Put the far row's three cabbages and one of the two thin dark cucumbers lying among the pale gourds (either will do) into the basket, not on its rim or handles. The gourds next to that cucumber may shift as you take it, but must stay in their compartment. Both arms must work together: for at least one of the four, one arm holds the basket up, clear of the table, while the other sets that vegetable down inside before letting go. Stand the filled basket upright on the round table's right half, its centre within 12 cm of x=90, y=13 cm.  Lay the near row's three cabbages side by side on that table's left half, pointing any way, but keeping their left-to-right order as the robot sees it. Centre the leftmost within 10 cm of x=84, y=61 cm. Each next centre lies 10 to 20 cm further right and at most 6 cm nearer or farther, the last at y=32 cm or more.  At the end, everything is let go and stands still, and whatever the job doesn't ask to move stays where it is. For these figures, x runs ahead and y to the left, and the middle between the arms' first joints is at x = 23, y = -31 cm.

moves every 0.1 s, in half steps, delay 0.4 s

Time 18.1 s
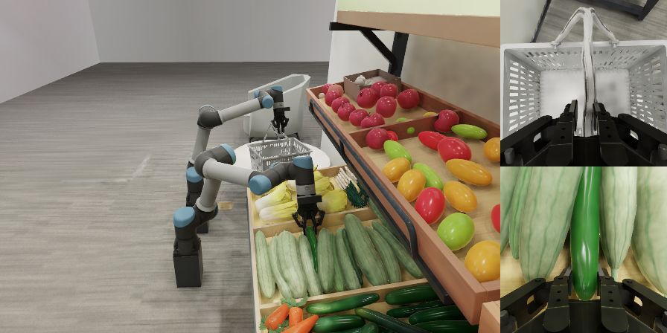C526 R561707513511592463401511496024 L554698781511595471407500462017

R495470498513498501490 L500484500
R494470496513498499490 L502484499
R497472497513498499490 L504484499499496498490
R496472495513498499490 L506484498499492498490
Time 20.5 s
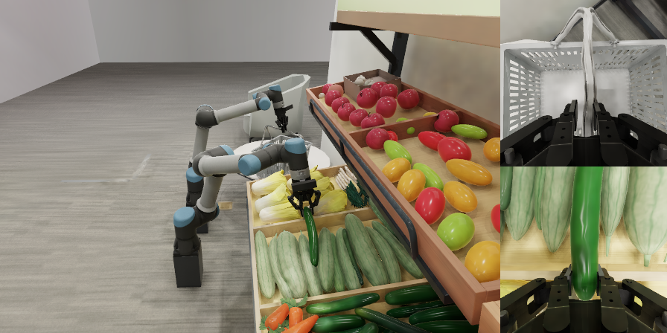C526 R558690524522596485402522496023 L559694777524595482442499418017

R492464535492498486490 L505476492499484498490
R486444540485498482490 L502460495499494498490
R479426545479498478490 L501446497
R478426543479498478490 L501450497
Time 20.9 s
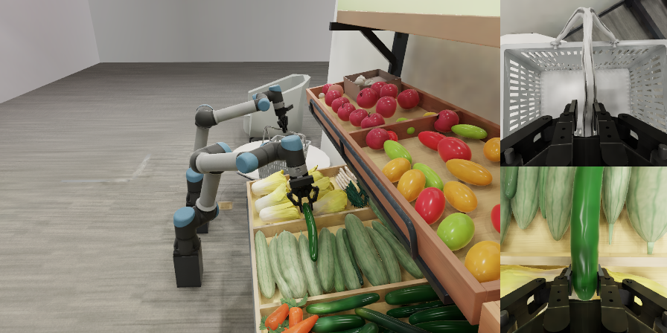C526 R558688529526595485403526496023 L561694775527595486455500411017

R486452529486498486490 L502466499
R493476516493498494490 L502482499
R500496504 L501494497
L501496497
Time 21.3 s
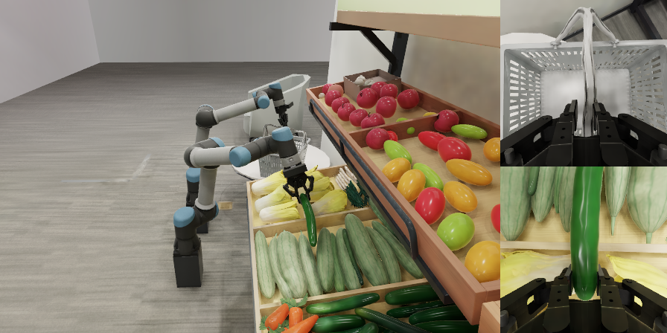C526 R556679535536591478407535493023 L561688775527595487460499409017

L501496497
L502494499
L502494499
hold
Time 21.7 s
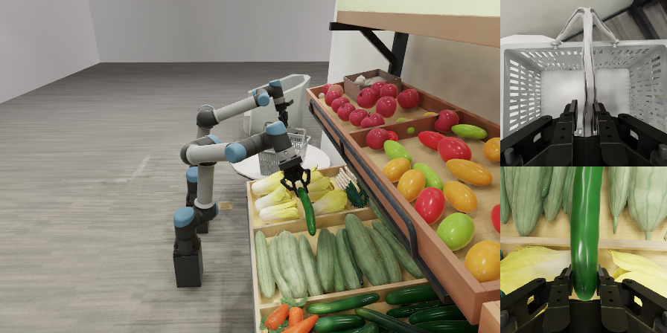C526 R555675538540588474408539490023 L561686775528595487459499409017

hold
hold
R486466525493496492490
R472432549483490485490
R456408575480478488490
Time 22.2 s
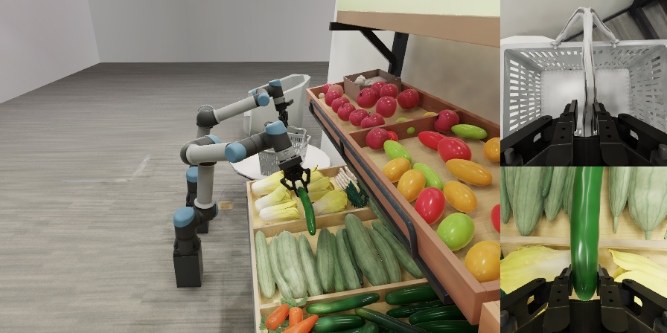C526 R555675538540588474408539490023 L561685775528595487459500409017

R451414579485472495490
R448418582488466502490
R446418583490466502490
R446416583488466502490
R447418585490468502490
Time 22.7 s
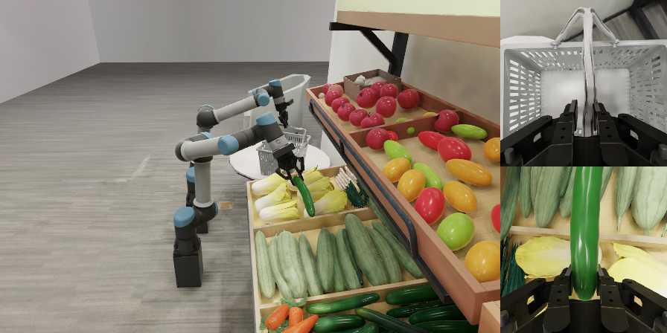C526 R549664547548583470412543479023 L561685775528595487459500409017

R447418585488468502490
R446418583490466502490
R465446552492478501490
R485476523497490499490
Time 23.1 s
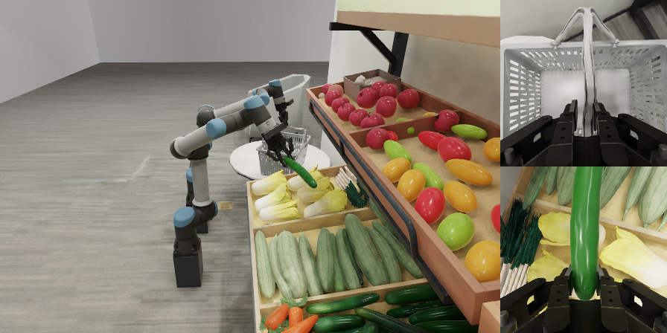C526 R540649562552582475418540458023 L561685775528595487459500409017

hold
hold
hold
hold
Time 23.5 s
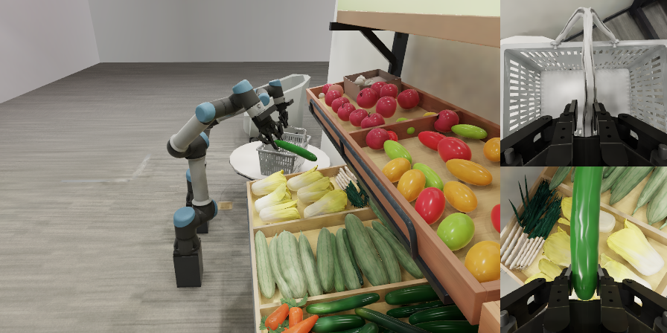C526 R532637575555581480427536443023 L561685775528595487459500409017

R505504507499496503490
R520516529498484505490
R544532562493466509490
R566552603489446511490
R579570643486430514490
R582586678484416515490
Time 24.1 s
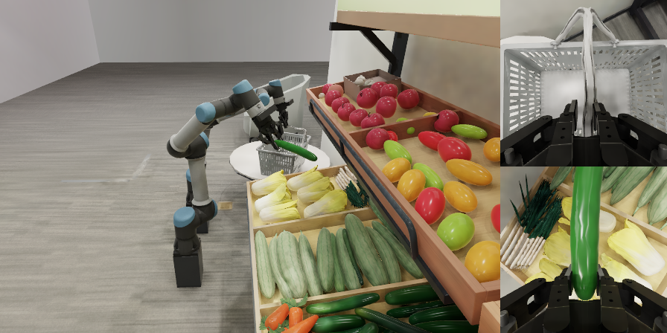C526 R533637576556581481427536441023 L561685775528595487459500409017

R578598712481404516490
R564608741480394514490
R543616766479388512490
R514620780480386510490
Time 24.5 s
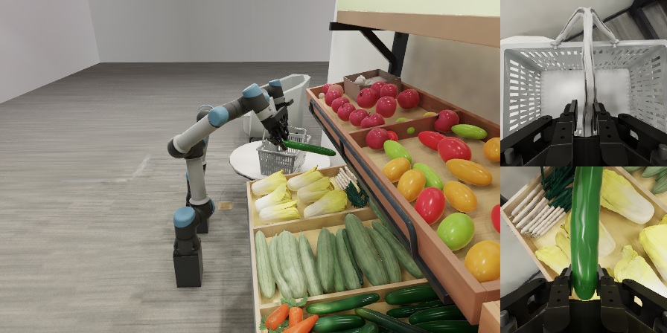C526 R544646595554584494449527418023 L561685775528595487459500409017

R487622786479386506490
R458620778480388504490
R433616764484392502490
R416606737486402503490
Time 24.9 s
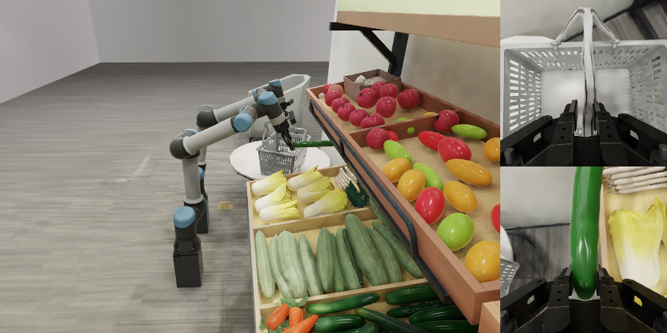C526 R554665638544589516510513401023 L561685775528595487459500409017

R408594705488414502490
R412578665492430501490
R428562623494446500490
R454540574496466500490
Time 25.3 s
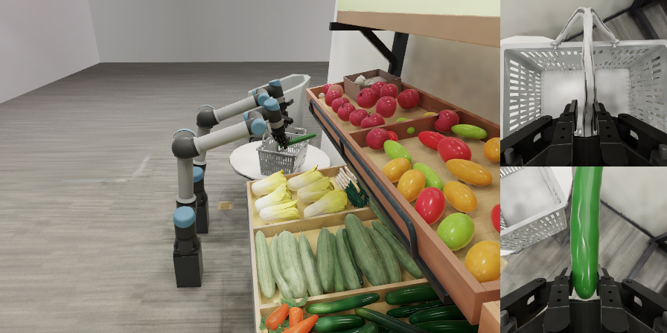C526 R546686687526592529570503429023 L561685775528595487459500409017

R481522533498484501490
R495510508
R501506502
R501504502
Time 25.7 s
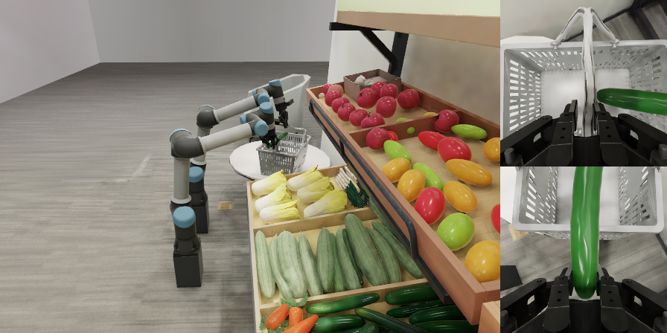C526 R531698715512594532593500464023 L561685775528595487459500409017

hold
hold
hold
hold
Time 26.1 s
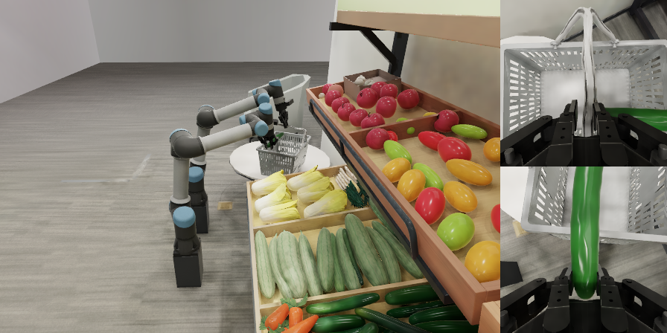C526 R529700718511594533595500468023 L561685775528595487459500409017

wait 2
R506504510
R512506519497500499490
R517508528
R519506527496500500490
R519506527
R519504527
R516506526498500501490
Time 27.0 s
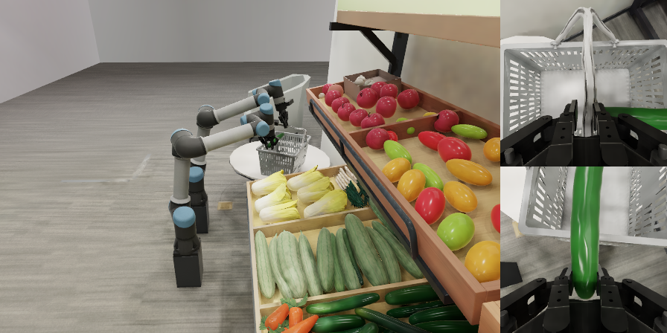C526 R531701720511594532595500468023 L561685775528595487459500409017

R519506527
R519506527496500501490
R517506528
R516506526496500501490
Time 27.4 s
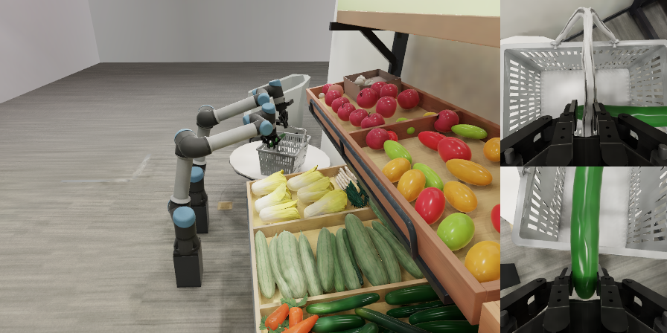C526 R534702725510595530595500468023 L561685775528595487459500409017

R516506526
R519506527
R519506527498500501490
R518506525
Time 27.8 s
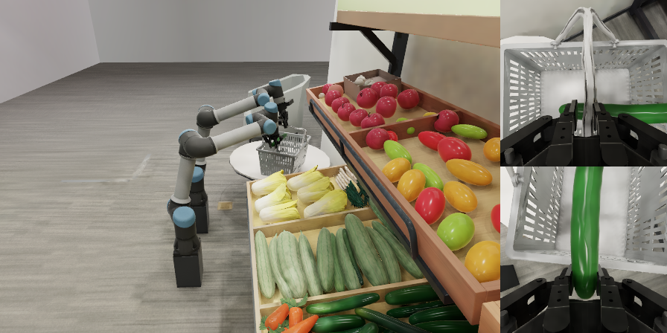C526 R537703730509595529595500469023 L561685775528595487459500409017

R516508526496498501490
R516512526
R516514526496500501490
R516514526
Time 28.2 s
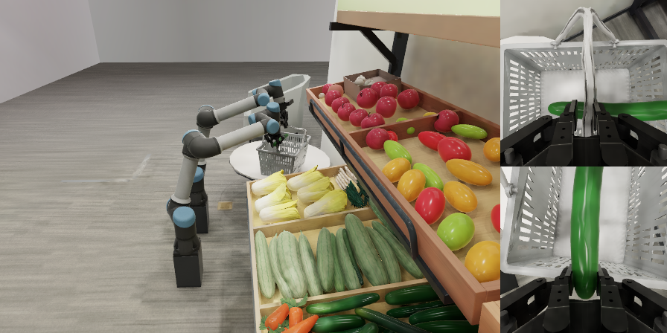C526 R540705734509596528595500469023 L561685775528595487459500409017

R512510521
R511514517498500501490
R510520515496502501490
R511526517
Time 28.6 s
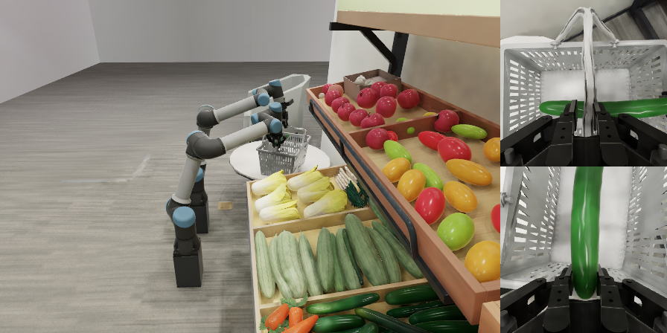C526 R543707739508596526595500470023 L561685775528595487459500409017

R509528518
R507520512497502499490
R504524511
R504526509496502501490
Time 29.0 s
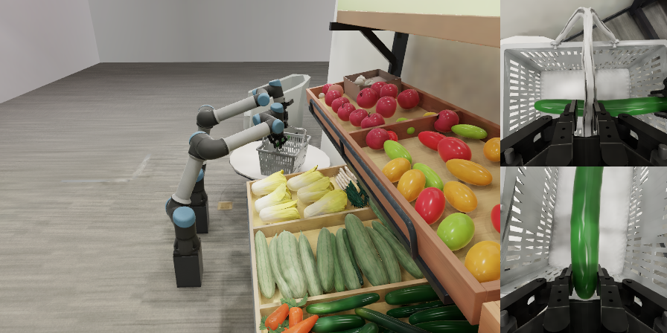C526 R545710742507597524595501469023 L561685775528595487459500409017

R504532511498502501490
R504532509498504501490
R504532509
R503532507496504501490
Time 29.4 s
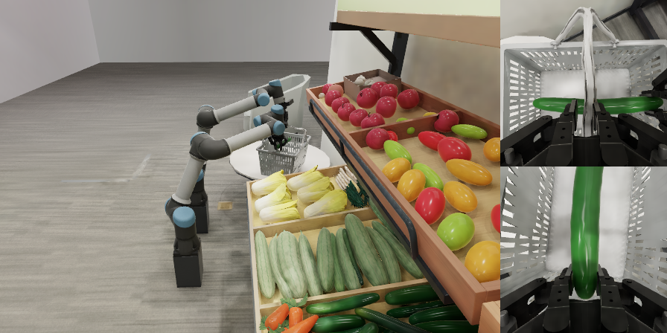C526 R546714745508597523595500468023 L561685775528595487459500409017

R503534507
R503536507
R503534507498502501490
R503534507
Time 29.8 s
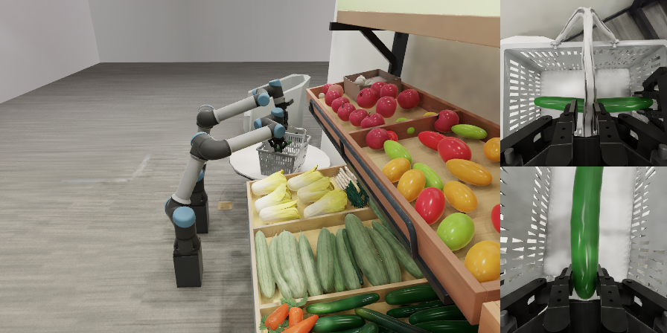C526 R546719746508597522594500467023 L561685775528595487459500409017

R502534506496504501490
R502536506
R501536504
R500536504498504501490
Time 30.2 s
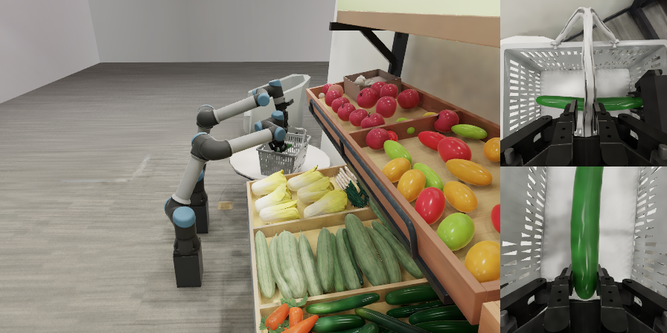C526 R547725748507598520594500466023 L561685775528595487459500409017

R500534504
R500534504
R501536502498502501490
R501536502
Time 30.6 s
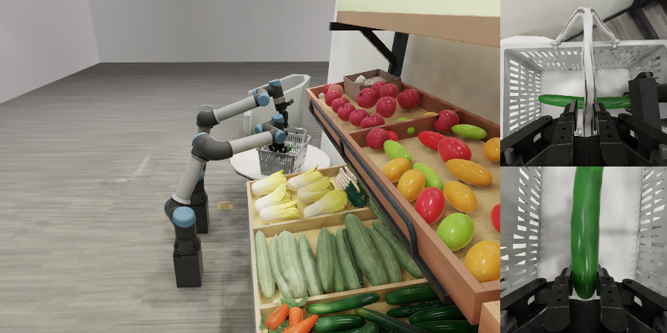C526 R547731749507598519594500465023 L561685775528595487459500409017

R501536502496504501490
R501536502
R501536502
R499536503498502501490
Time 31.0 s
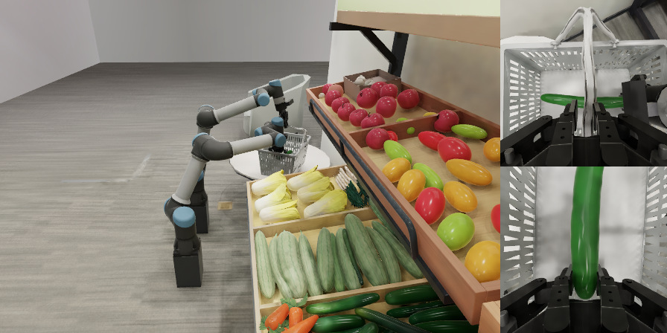C526 R547737749507598518593500463023 L561685775528595487459500409017

R499536503
R499536503496504501490
R501536502
R501536502
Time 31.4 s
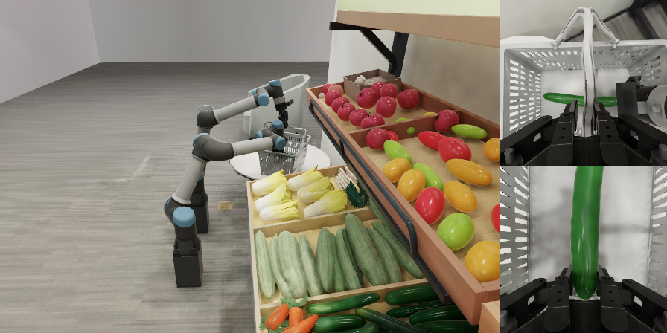C526 R547742750507598516592500462023 L561685775528595487459500409017

R501528502
R501526502496500501490
R501526502
R501530502
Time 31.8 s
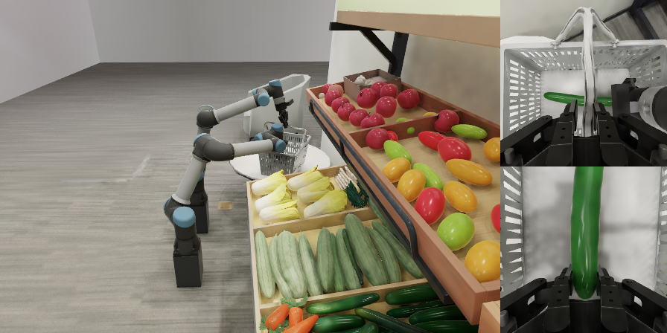C526 R547748750506599515592500460023 L561685775528595487459500409017

R500528500
R500518500
R500510500
R500504500498502501527
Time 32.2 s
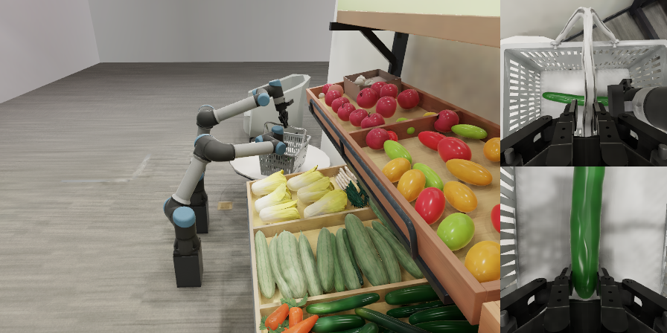C526 R547752751506599513592500461023 L561685775528595487459500409017

R500504500498502501527
R500504500498502501527
R500502500500500500517
R500500500500500500505
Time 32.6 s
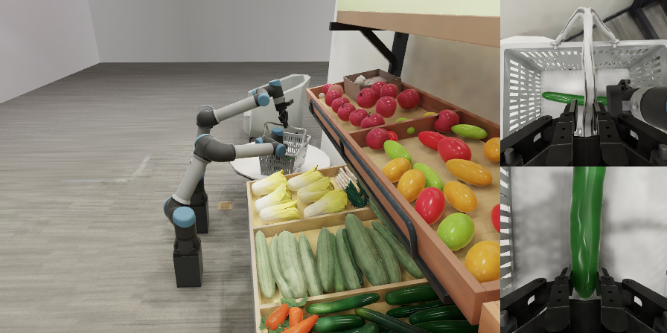C526 R547755751506599513592500461023 L561685775528595487459500409017

hold
hold
hold
hold
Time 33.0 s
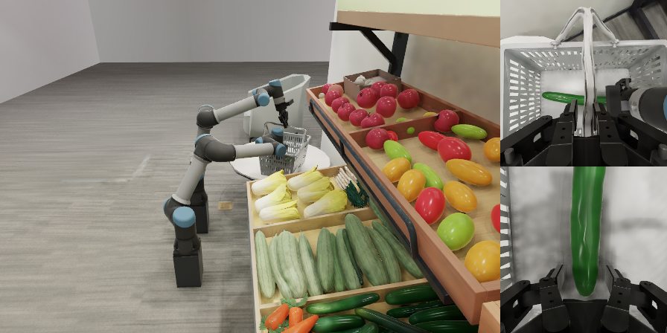C526 R547756751506599512592500460050 L561685775528595487459500409017

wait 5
R500454496504500499500
R499410492507500497500
R500372489511500496500
R499372487511500496500
R500372483511500496500
R496372480511500496500
R494374472512500493500
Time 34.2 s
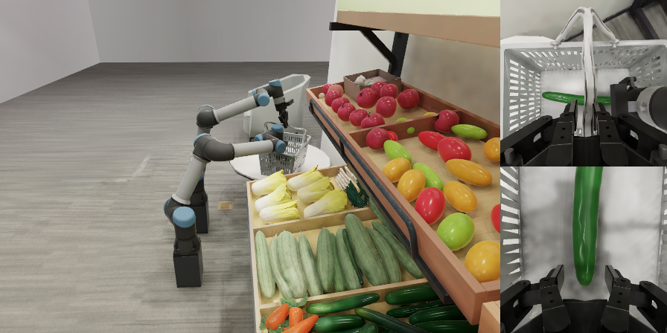C526 R547746750506599515592500460050 L561685775528595487459500409017

R491376467512500493500
R484384453512502493500
R480392443511502496500
R471404425509506496500
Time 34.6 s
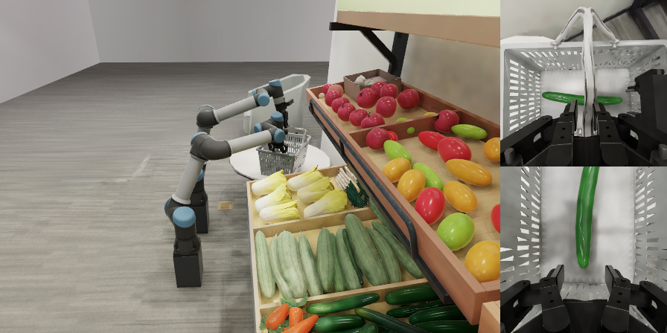C526 R547724747509597522592501460050 L561685775528595487459500409017

R465414415506506498500
R465418411509512495500
R469418414510514492500
R478416421517522489535
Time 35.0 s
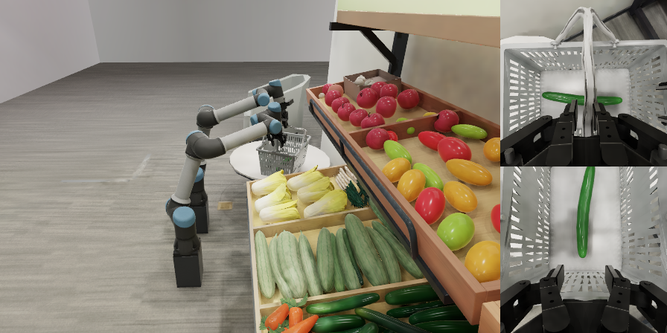C526 R544704739513595528591500459050 L561685775528595487459500409017

R481410424520526486535
R487410428524530484533
R489408427523530482521
R490410429525532482509
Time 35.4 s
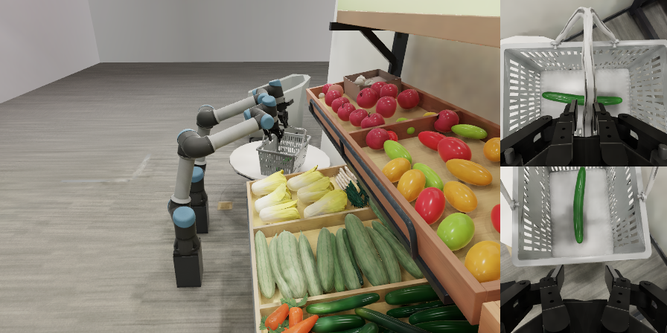C526 R538689724518593532588499452051 L561685775528595487459500409017

R490410429525532482500
R493442454517520489500
R498474477507508495500
hold
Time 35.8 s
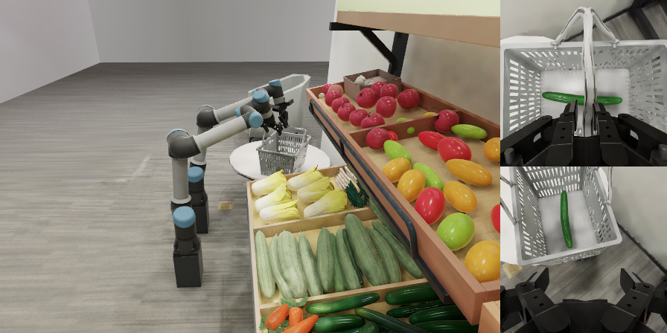C526 R536673711534585540578499437085 L561685775528595487459500409017

hold
hold
hold
hold
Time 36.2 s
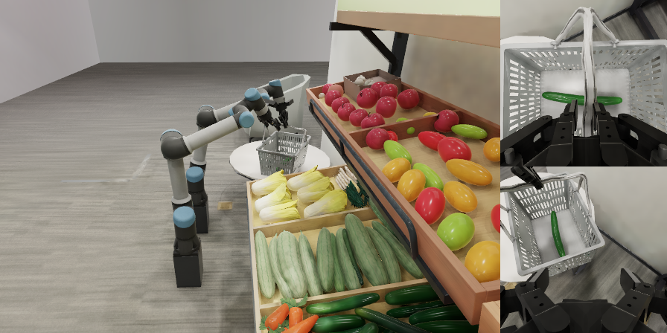C526 R534663704544579543570500429085 L561685775528595487459500409017

hold
L501510504500506500490
L503518507500514500490
L506526510500520500490
L507526512500522500490
L507528512500522500490
L508528514500520500490
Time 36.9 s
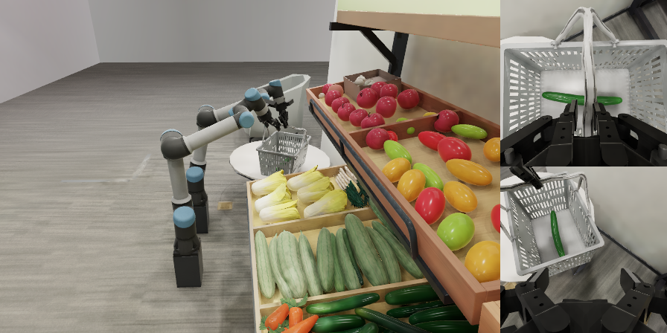C526 R535664703544579543570500429085 L561686775528595487458500409017

L508530514500520500490
L508530514500520500490
L507528512500520500490
L506526510500516500490
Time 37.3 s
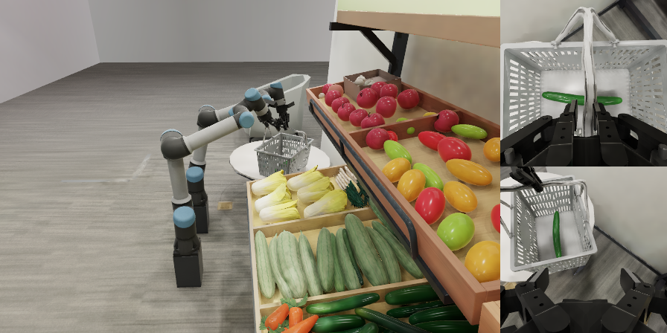C526 R535664703544579543570500429085 L562690776526595483446500416017

L505522509500510500490
L502518506
L501514504
L501514502
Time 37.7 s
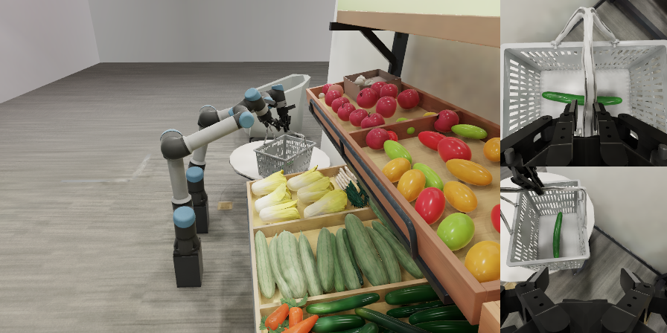C526 R535664703544579543570500429085 L563695778524595480436500423017

L501508502
L499504503
L499500503500500500540
L499500503500500500540
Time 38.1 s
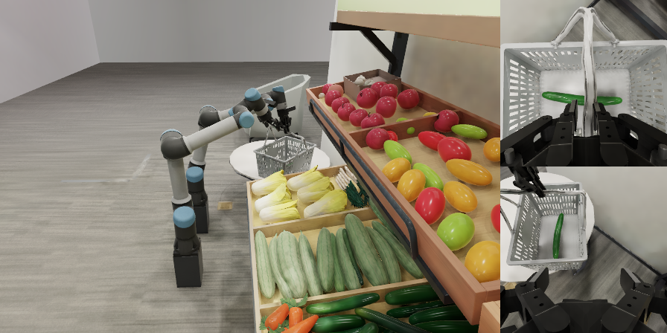C526 R535664703544579543570500429085 L564698779523595479433500426017

L499500503500500500540
L499502503500500500540
L499502503500500500540
L501500502500500500535
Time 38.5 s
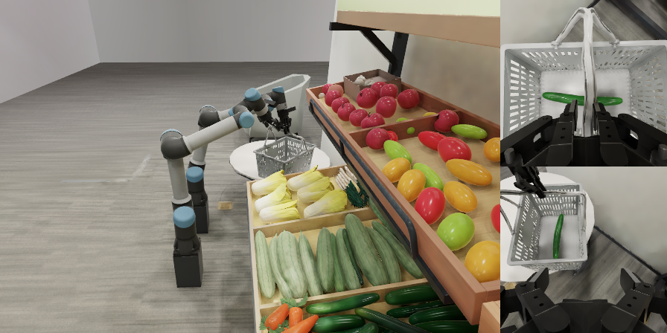C526 R535664703544579543570500429085 L564698779523595479433500426022

L500500500500500500523
L500500500500500500512
hold
hold
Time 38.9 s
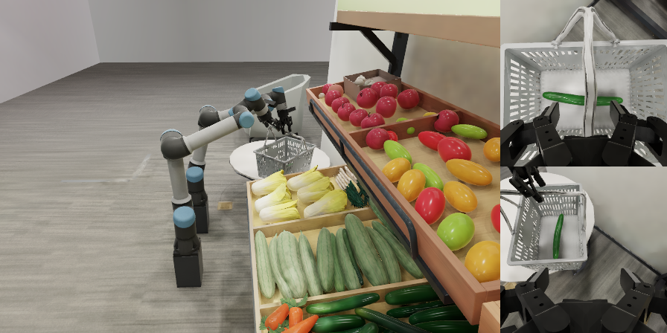C526 R535664703544579543570500429085 L564698779523595479433500426068

hold
hold
hold
hold
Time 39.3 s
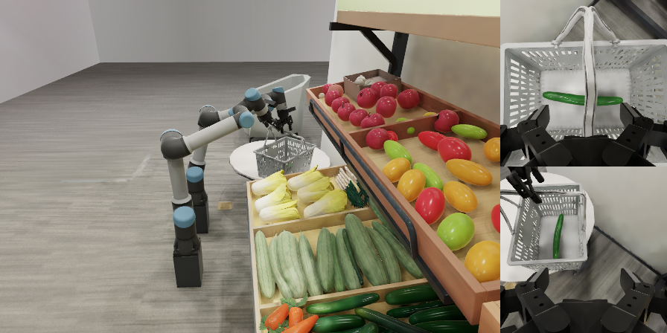C526 R535664703544579543570500429085 L564698779523595479433500426085

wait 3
L499454498
L499410498
L485388482500492500500
L470404467500484500500
L448420443501474502500
L437426432500468500500
L429430422500466500500
L428432421500466500500
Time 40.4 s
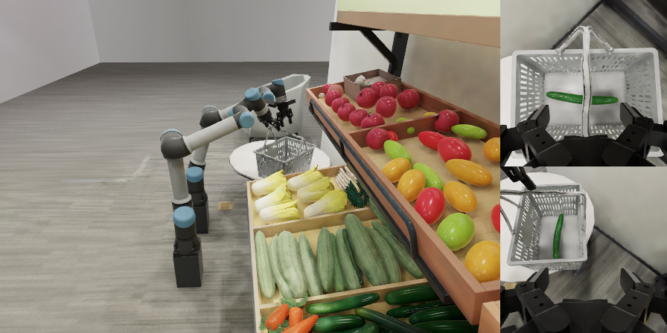C526 R535664703544579543570500429085 L562684778524595480435500424085

L429430422500466500500
L427434423500464500500
L427434423500464500500
L427434423501466502500
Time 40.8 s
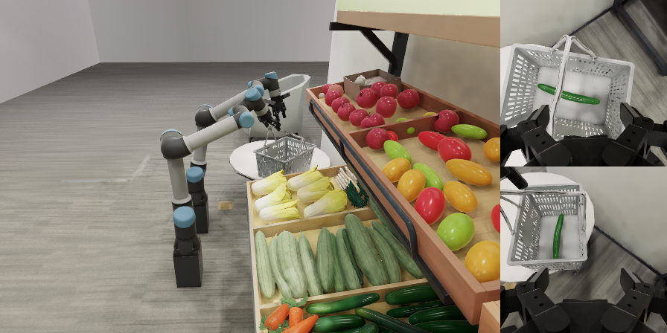C526 R535664703544579543570500429085 L552671766527595485451500413085

L427432423500466500500
L427430423500466500500
L453456450500478500500
L479478478500490500500
